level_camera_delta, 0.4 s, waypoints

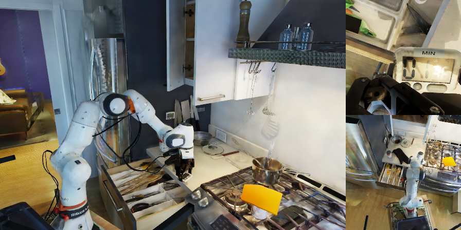R 75 789 1254, 0 100 0, 65 0 76, 85. Camera 842, 0 30 95, 100 0 0

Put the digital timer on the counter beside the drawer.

R552516530497501501461
